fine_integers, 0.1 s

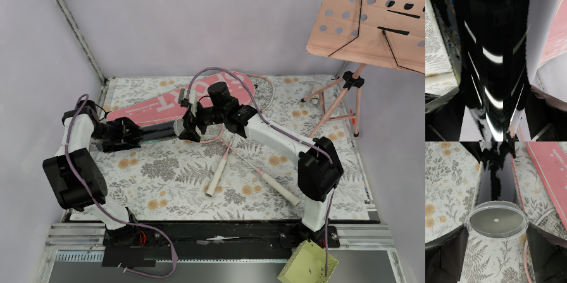R 309 125 228, 7 93 -35, 100 -8 0, 67. L 327 311 135, 29 -40 -87, 95 6 30, 66. Camera -175 -1 955, 51 3 -86, 1 -100 -3
30856,12493,22777,-15378,-14154,-10633,6742,32699,31052,13452,18618,18469,-1068,6588

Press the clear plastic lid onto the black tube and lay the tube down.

31041,12693,22285,-15707,-14237,-10603,2700,32710,31058,13452,18618,18467,-1060,2505
